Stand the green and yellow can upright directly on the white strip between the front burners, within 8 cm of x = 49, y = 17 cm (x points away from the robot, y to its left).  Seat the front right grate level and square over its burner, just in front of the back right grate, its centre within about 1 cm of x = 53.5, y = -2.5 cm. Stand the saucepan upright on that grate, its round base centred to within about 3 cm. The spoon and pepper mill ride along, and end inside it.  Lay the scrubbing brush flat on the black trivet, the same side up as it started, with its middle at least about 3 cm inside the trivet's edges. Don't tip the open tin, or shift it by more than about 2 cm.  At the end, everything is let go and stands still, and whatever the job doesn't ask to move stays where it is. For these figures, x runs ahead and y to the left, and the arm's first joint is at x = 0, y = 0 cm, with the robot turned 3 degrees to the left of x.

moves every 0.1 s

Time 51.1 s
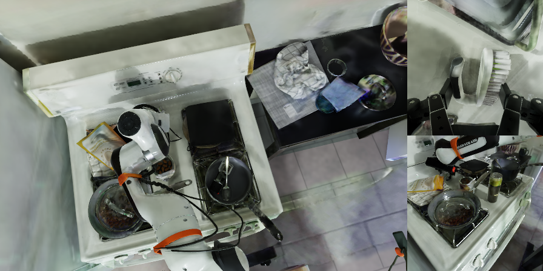C574 R451762338504594535567523430066e501686209

R504464490
R507446485
R510441480
R512443475
R512458473497500499490
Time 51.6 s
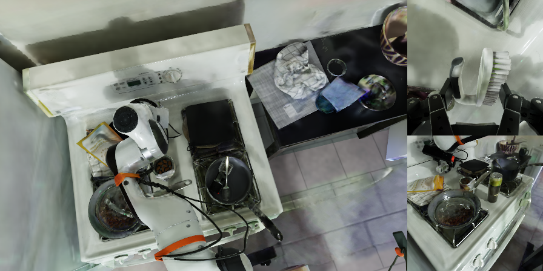C574 R452746338504593537566525430066e503680207

R511471473496499499490
R509484476496499499490
R508492480497499499490
R507495482497499499490
R506495484498499499490
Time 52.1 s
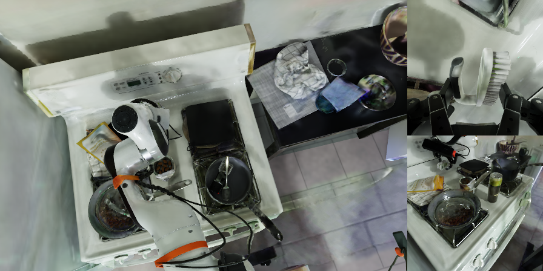C574 R453742335504593535566524429066e503674204

R505494485
R504493486
R505494488
R507499490
R509506493
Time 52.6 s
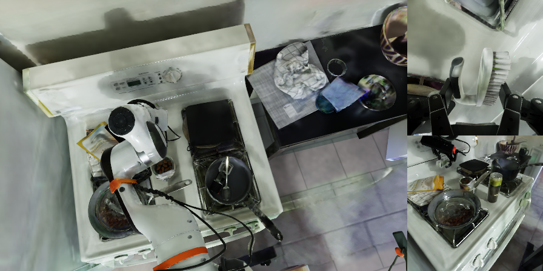C574 R452738333503593535567524430065e503670202

R509512495
R506513498
R502509501
R498504502
R497499503
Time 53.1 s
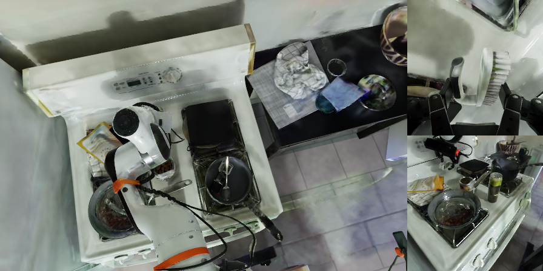C574 R455741331504594534567522429065e504669201

R497498503
R498498503
R498498503
R498499503
R498499503
R499499502
R499501502
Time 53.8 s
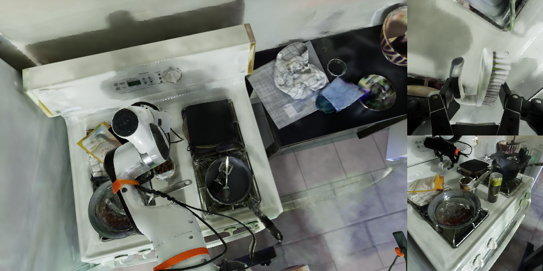C574 R454740331504594534567523429065e504669201

R500502502
R500502501
R500502501
R500502501
hold
hold
